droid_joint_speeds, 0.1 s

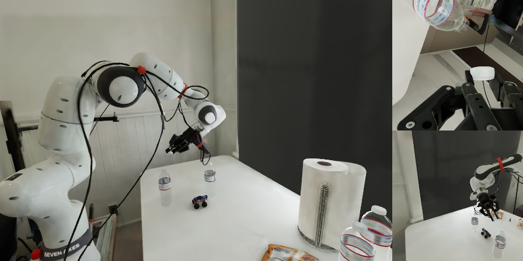R joints -26 24 45 -101 17 76 -85, 388 219 273, -78 25 -57, -62 -39 68, 28. Camera 228 -561 533, 37 91 -19, 92 -38 -5

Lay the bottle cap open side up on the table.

[0.23, -0.08, -0.27, 0.00, 0.05, -0.04, 1.95, 1.00]
